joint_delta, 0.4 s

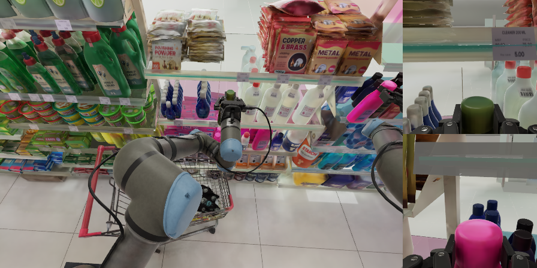R joints -129 -142 -65 11 136 -12, 730 -822 -14, 98 12 -17, 12 -99 0, 47. L joints -125 -146 -77 39 124 -2, 720 -183 -74, 100 -4 -3, -4 -100 0, 35. Camera 73 -89 511, 59 3 -81, 5 -100 0

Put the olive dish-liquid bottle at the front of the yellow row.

R484596306594513493460 L504578321601495500465
